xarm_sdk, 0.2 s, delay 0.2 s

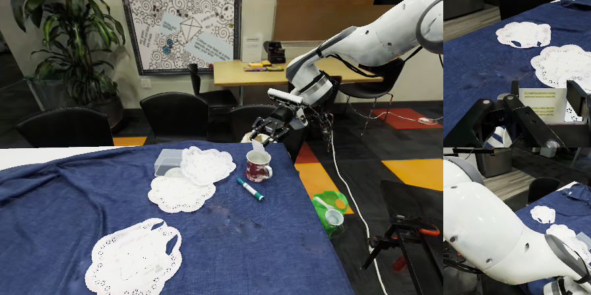R 599 -305 169, 44 83 -34, 88 -47 0, 57. Camera 502 352 579, 28 -78 -56, -94 -33 -2
arm.set_servo_cartesian([598.6, -305.2, 168.9, 179.5, -70.1, 62.7])
arm.set_gripper_position(543)

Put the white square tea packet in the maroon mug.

arm.set_servo_cartesian([596.0, -308.1, 132.4, 179.4, -70.1, 62.7])
arm.set_gripper_position(288)
